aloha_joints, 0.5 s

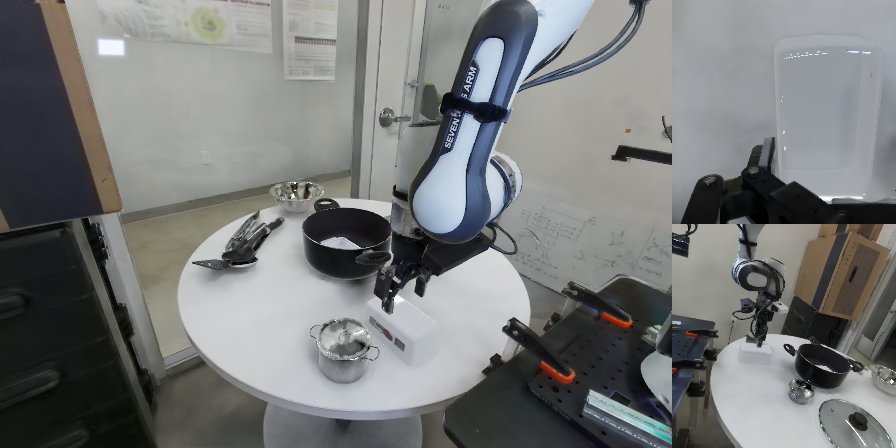R joints 25 25 -2 -150 11 175 11, 383 146 88, -1 1 -100, -4 100 1, 82. Camera 45 542 509, 74 -51 -45, -55 -83 2
[0.438, 0.443, -0.037, -2.619, 0.191, 3.062, 0.184, 0.99]

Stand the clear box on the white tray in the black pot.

[0.414, 0.550, -0.015, -2.576, 0.186, 3.134, 0.175, 1.00]
